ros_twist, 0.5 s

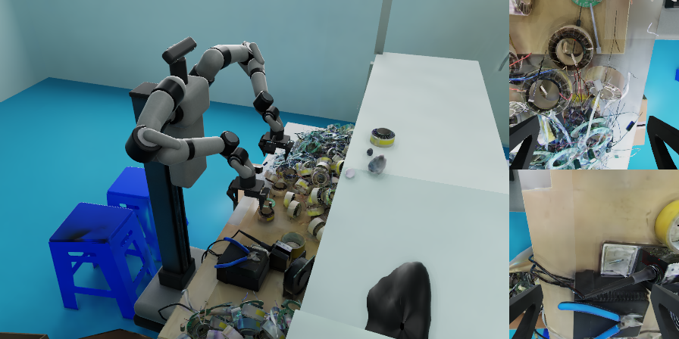R 313 -168 182, 3 2 -100, 100 4 3, 89. L 293 190 165, -3 1 -100, -100 -3 3, 89. Camera 726 -1209 1097, -29 77 -57, 94 35 0

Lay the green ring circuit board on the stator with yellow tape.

right_twist: {linear: {x: 0.000, y: 0.090, z: -0.031}, angular: {x: -0.01, y: 0.00, z: 0.09}}
right_gripper: {position: 0.089}
left_twist: {linear: {x: -0.002, y: 0.004, z: 0.034}, angular: {x: -0.21, y: 0.04, z: -0.12}}
left_gripper: {position: 0.089}
